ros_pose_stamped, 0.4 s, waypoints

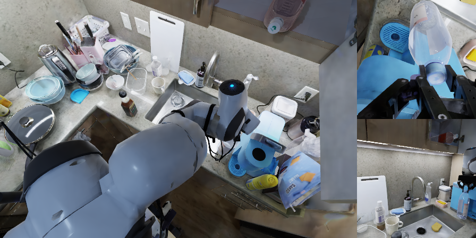R 637 -189 267, 18 -29 -94, 82 57 -2, 32. Camera 247 -162 971, 35 29 -89, 64 -77 1
pose: {position: {x: 0.6373, y: -0.1893, z: 0.2673}, orientation: {x: 0.455, y: 0.873, z: -0.090, w: 0.151}}
gripper: {position: 0.0316}

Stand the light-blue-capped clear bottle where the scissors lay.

pose: {position: {x: 0.6375, y: -0.1904, z: 0.2615}, orientation: {x: 0.455, y: 0.873, z: -0.089, w: 0.150}}
gripper: {position: 0.0001}
